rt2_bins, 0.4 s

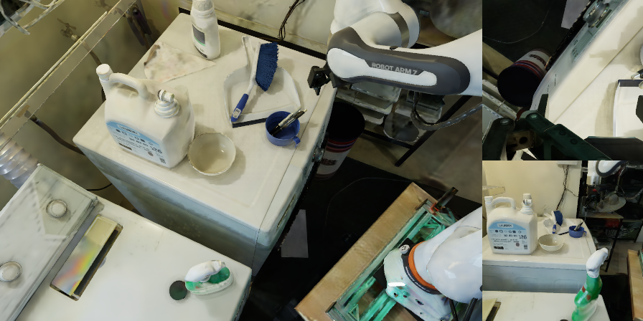R 492 -125 279, -2 -9 -100, 50 86 -9, 88. Camera 222 453 969, 35 -30 -89, -65 -76 0

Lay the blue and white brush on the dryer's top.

0 200 170 124 119 109 83 0
